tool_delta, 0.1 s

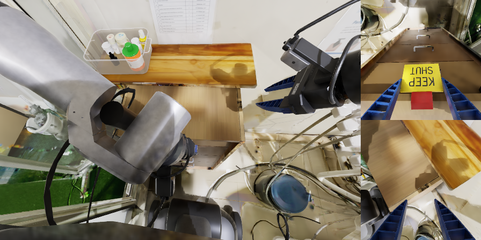R 196 367 219, -48 81 34, 58 1 81, 50. L -58 478 109, 2 99 15, -100 1 7, 72. Camera 444, -8 91 40, 100 9 0

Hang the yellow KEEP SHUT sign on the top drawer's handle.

R500500500500500500499 L503504523499497500494
